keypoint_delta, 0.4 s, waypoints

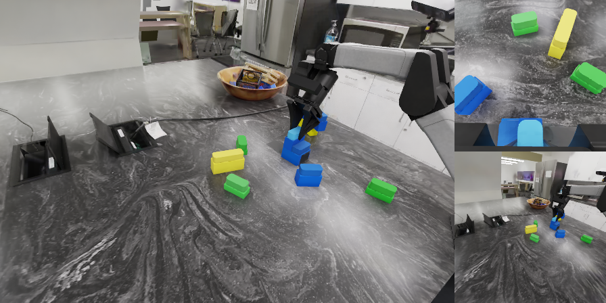R 236 373 638, -50 76 -41, -63 0 77, 28. Camera 454, 3 58 82, 100 -5 0

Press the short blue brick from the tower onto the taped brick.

R499500500526501470476500530
